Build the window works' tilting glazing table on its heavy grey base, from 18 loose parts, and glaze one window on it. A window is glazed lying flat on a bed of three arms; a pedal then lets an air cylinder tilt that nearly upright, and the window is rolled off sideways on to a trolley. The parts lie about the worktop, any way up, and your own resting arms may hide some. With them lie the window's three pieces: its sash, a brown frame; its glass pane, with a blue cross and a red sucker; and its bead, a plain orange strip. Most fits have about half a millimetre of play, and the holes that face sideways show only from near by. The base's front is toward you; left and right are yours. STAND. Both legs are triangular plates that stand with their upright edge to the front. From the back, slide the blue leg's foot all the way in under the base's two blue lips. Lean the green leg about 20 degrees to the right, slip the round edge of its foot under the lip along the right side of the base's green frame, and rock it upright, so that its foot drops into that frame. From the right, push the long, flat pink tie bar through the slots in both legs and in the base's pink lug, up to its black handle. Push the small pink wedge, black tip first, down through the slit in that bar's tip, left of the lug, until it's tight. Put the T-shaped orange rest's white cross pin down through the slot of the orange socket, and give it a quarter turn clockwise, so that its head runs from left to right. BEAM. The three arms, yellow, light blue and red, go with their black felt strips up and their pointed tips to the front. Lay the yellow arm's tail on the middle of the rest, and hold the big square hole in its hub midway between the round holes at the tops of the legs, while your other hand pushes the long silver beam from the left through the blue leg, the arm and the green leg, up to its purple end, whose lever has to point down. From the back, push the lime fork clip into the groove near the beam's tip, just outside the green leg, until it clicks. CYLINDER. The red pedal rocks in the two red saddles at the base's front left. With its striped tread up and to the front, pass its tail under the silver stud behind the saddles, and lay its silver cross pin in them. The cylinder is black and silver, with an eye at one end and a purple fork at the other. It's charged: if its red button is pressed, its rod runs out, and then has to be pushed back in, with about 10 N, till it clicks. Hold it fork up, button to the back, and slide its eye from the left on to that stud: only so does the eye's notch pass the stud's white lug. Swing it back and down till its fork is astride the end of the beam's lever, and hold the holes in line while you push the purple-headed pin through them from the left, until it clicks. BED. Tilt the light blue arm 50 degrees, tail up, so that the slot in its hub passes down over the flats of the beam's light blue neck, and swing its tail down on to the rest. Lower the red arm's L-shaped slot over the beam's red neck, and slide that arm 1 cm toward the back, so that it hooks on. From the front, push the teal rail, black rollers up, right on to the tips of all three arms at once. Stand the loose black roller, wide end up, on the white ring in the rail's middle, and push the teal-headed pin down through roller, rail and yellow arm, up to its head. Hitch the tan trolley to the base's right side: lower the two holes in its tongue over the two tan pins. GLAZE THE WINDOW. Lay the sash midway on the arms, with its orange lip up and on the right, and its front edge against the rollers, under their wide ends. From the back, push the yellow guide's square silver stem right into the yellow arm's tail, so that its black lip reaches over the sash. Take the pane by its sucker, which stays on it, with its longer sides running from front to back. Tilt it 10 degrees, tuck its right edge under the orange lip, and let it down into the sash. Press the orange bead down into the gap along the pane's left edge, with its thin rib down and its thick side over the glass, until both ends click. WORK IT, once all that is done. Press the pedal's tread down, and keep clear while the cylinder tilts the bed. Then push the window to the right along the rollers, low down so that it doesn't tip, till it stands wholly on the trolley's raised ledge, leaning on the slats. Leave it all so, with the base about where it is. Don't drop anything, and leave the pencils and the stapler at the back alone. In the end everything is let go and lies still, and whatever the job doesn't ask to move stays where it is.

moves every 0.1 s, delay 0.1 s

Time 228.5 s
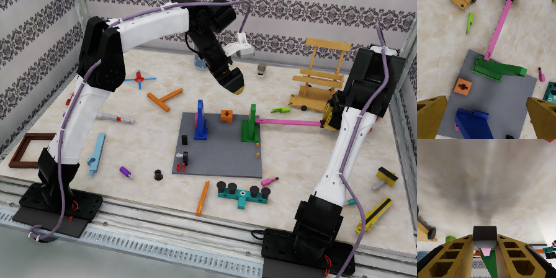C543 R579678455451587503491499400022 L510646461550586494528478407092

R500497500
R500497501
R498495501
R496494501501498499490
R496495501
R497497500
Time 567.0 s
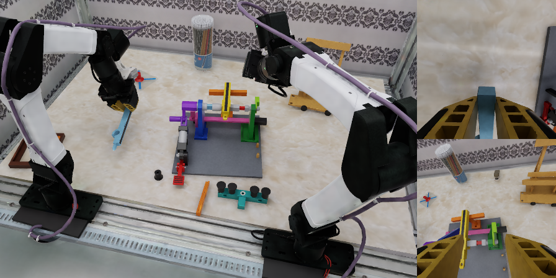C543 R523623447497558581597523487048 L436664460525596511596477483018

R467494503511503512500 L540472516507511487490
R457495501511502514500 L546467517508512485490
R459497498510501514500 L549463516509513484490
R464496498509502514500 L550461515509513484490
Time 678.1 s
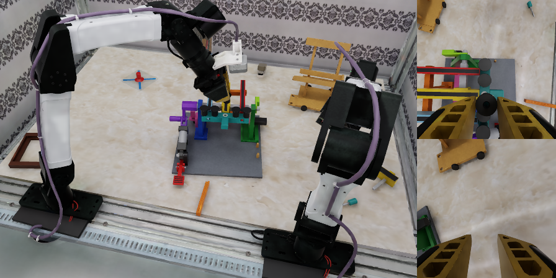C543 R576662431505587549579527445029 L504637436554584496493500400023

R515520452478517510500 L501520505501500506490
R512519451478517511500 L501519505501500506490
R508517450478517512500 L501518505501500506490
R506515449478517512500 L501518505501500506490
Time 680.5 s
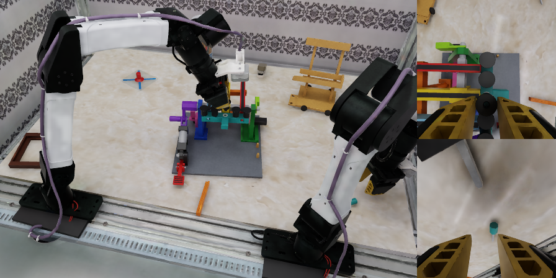C543 R588675393480598499528505404029 L504642437550587497493501400023

R489500485493502505500
R489500485493502505500
R489500485493502505500
R489500486493502505500
R489500486493502505500
R490500489494501504500
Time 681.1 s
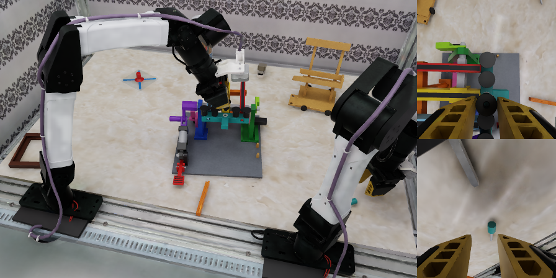C543 R588674392479598497527503404029 L504642437550587497493501400023

R492501492496501504500
R495501495498500502500
R496501497
R498501498
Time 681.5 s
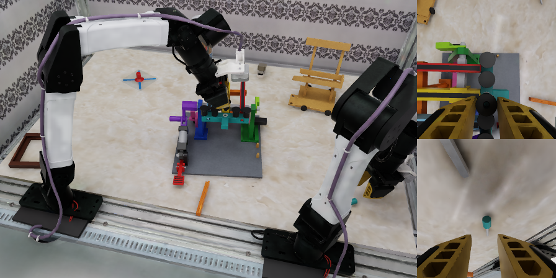C543 R586674390476597494526500403029 L504642437550587497493501400023

R498501499
hold
hold
hold
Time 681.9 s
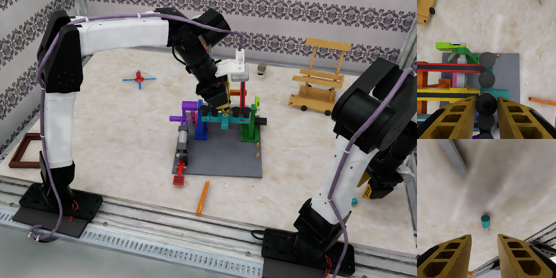C543 R586675390475597493526500403029 L504642437550587497493501400023

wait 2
L499504501
L499507501
L499509501
L499511501
L499514501499501501490
L500512502
L500513502
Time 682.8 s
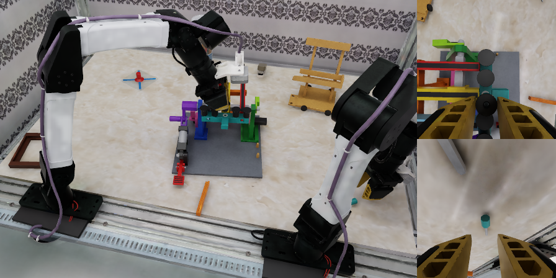C543 R586675390475597493526500403029 L504643437549587497493500400023

L500516502
L500515502
L501512503
L502509503
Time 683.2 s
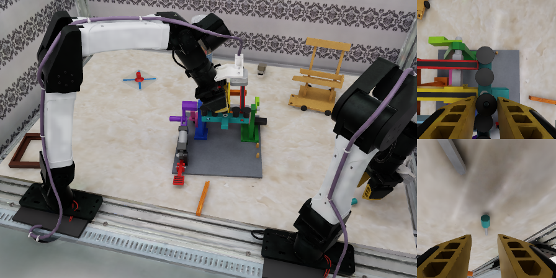C543 R586675390475597493526500403029 L504645437549587496493500400023

L501509503
L501509503
L501510503
L501508502
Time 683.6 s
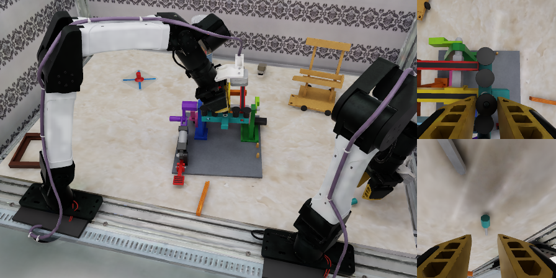C543 R586675390475597493526500403029 L504646437549587496492500400023

L501506502
L501504501
L500504501
L499504501
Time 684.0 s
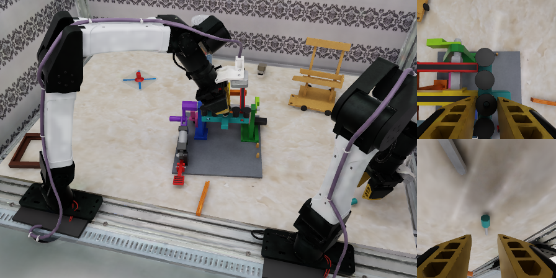C543 R586675390476597493526500403029 L504646437550587496491500400023

L499503500
hold
hold
hold
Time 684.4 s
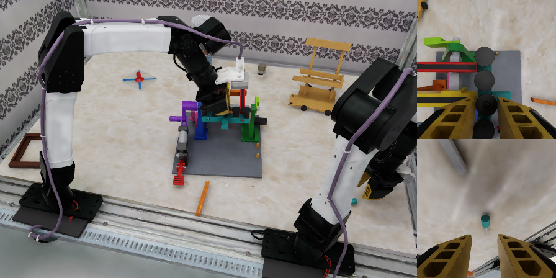C543 R586675390476597493526500403029 L504647437549587496491500400023

hold
L499501502
L498502503
L498502503
L499501502
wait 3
L500500502500500501490
L501500503
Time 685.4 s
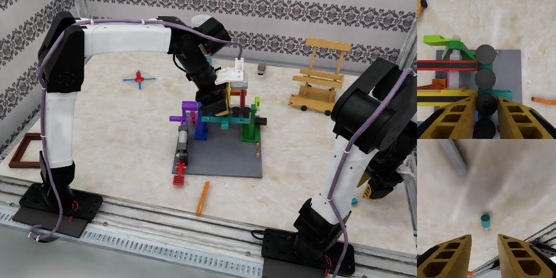C543 R586675390476597493526500403029 L504648437549587496491500400023

L501499502
L501497502
L500497502
L500498502
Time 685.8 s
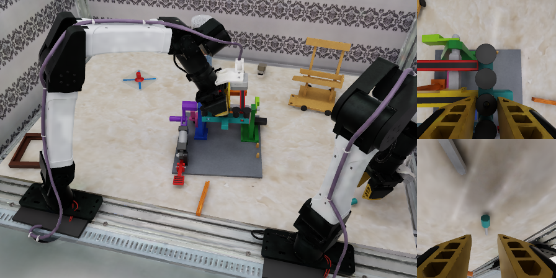C543 R586675390476597493526500403029 L504648437549587495491499400023

L500499502
L499500501
hold
L498500500
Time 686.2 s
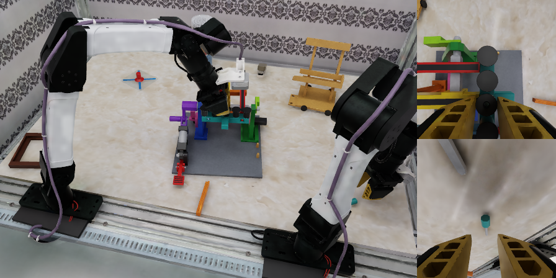C543 R586675390476597493526500403029 L504648437549587495491500400023

L498500500
L498500500
L498500500
L498500500
L498500500
L498500500
L498500500
L498500500
hold
hold
L498499499
L498499498
L498499498
L498498498
L498498498
L498499498
L498499498
L499498498
L498499498
L498499498
L499499498
L498499498
L498499499
L498499499
L499499499
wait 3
R498504500501499499500 L500499500500500500526
R496508500502499497500 L500500501500500500526
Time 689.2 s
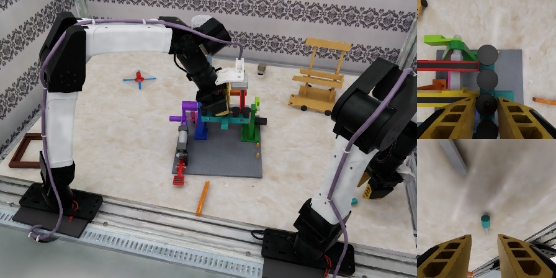C543 R586675390476597494526500403029 L504648438548587496492500400026

R496512501503498495500 L500500501500500500522
R499513503504498493500 L503498501
R500513504504498493500 L504497501
R501513504503498494500 L504497501
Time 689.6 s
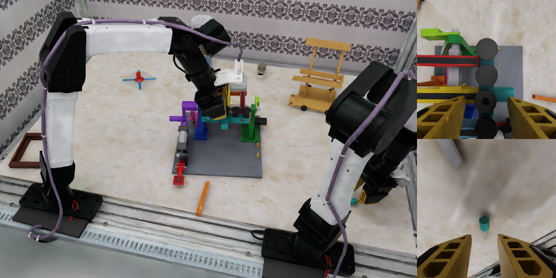C543 R583678389479598496527502404029 L503649437546589496492499400048

R501513503502499495500 L501491501
R501514503501500497500 L498485501
R502510502 L498485501
R503508502 L497480502501501497500
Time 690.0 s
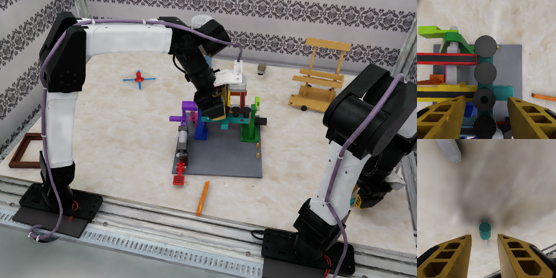C543 R582682389482598498529503404029 L502649437545589495492498400048

R502508502 L497477503501501496500
R501508501 L498476504501501496500
R500507501 L500475504501501495500
R500506501 L501476504501501495500
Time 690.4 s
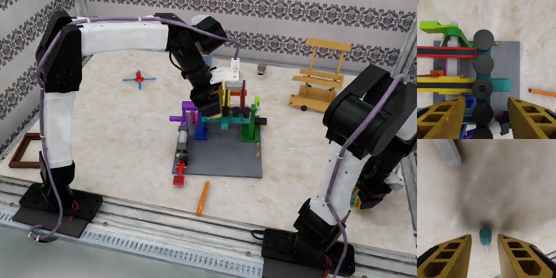C543 R583683389483599499529504404029 L499646437544589495492498400048

R500505501 L501478503501501495500
R500505500 L501478503501501495500
R499504500 L501477503501501495500
R499504500 L502479503501501495500
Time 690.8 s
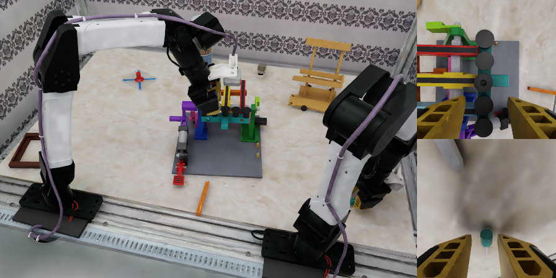C543 R583683389484599499529504405029 L498644437544590495493498400048

R499504499 L504481503501501495500
R500504498 L504484503501501495500
R500502498 L505485503501502495500
L505485503501502495500
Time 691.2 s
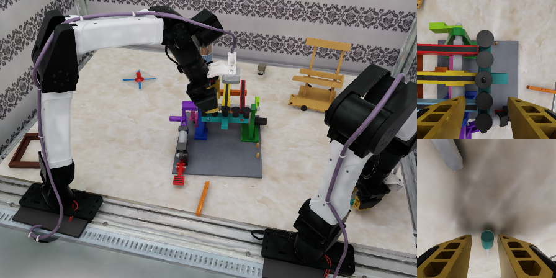C543 R583684390483599498529503404029 L498643437544590496493499400048

L505485503501501495500
L505487502501501495500
L504491500500501497500
L503495500
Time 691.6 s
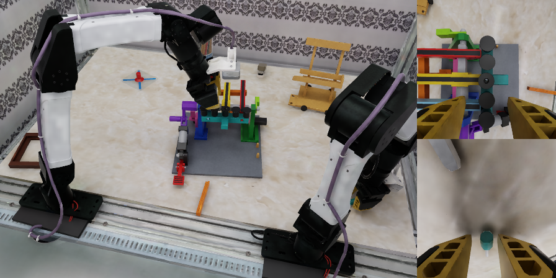C543 R583684389483599498528503404029 L498640438547588496492500400048

L502498500
L500502500
L499503500
L499503500
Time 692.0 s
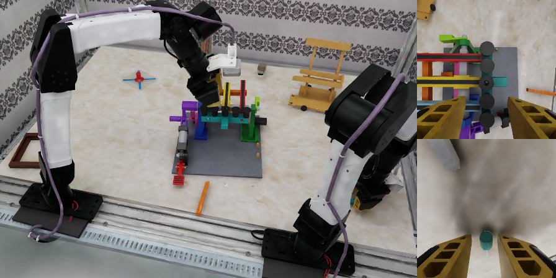C543 R583684389483599498529502404029 L499639438549587496491500400048

L499503500
L500503500
L500503500
L500503500
L500503500
L500503500
R499500500500499500471 L500503500
R499500500500499500471 L500503500
R499500500500500500488 L500503500
R500500500500500500488 L500503500
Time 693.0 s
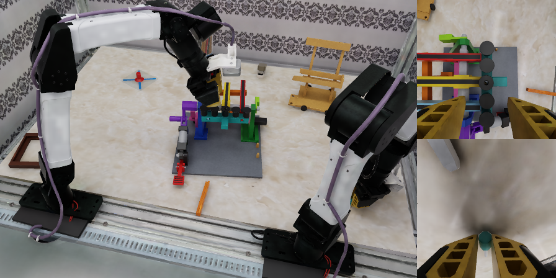C543 R583684389483599498529502404013 L499639438548587496491500400048

R500500500500500500488 L500503500
L500503500
L500503500
L500503500
L500502500
L500502500
L500502500
L500502500
L500502500
L500502500
L500502500
L500502500
L500502500
L500502500
R500490500 L495495503498499499500
R500481500 L490488505495498497500
R499468500499499501490 L480476505491498494500
R500457500 L474463503487498491500
R505452510501494495490 L474453501488498488500
R506453517501489490490 L476443498490499486500
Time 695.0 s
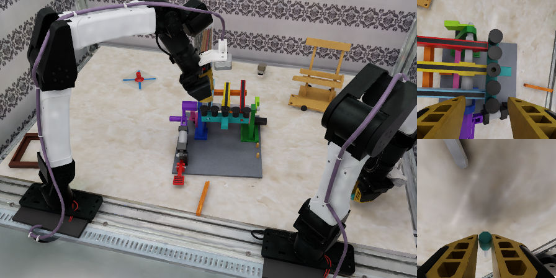C543 R584676390485599498529502404013 L492637443550586489498488401048

R505459522500484487490 L480441494494500485500
R506465523500483484490 L482445493496500486500
R505470524501483483490 L484454491497500488500
R506472527503483481490 L485459492497501489500
